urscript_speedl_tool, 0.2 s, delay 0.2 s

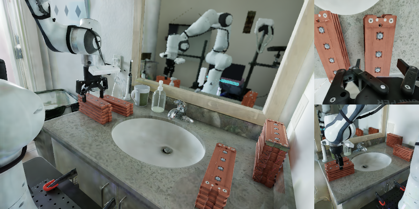R -273 314 741, 0 100 -1, -61 0 -79, 88. Camera 401, 4 38 92, 99 -11 0

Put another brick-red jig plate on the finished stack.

speedl(in_tool([0.001, 0.000, -0.002, 0.00, 0.00, 0.00]), a=5)
rq_move(0)
